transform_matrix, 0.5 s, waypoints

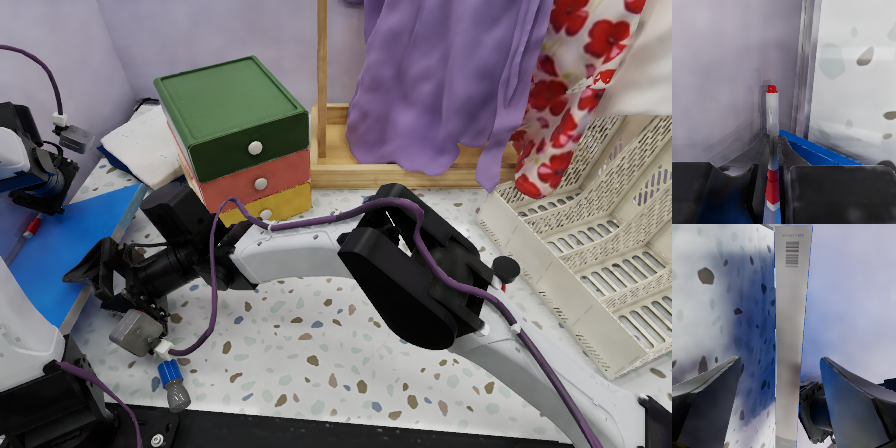R 164 368 73, -47 84 -29, -1 32 95, 70. L 375 579 18, 54 46 -71, 5 -86 -51, 8. Camera -111 8 568, 66 4 -75, 8 -100 2
right matrix: -0.885 -0.009 -0.466 0.164 -0.444 0.320 0.837 0.368 0.142 0.947 -0.287 0.073; gripper: 0.070
left matrix: 0.841 0.055 0.538 0.375 -0.236 -0.858 0.457 0.579 0.486 -0.511 -0.709 0.018; gripper: 0.008

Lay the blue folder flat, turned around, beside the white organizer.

right matrix: -0.891 0.002 -0.454 0.162 -0.428 0.329 0.842 0.382 0.151 0.944 -0.293 0.073
left matrix: 0.866 0.036 0.499 0.362 -0.220 -0.868 0.445 0.578 0.450 -0.495 -0.744 0.000; gripper: 0.000
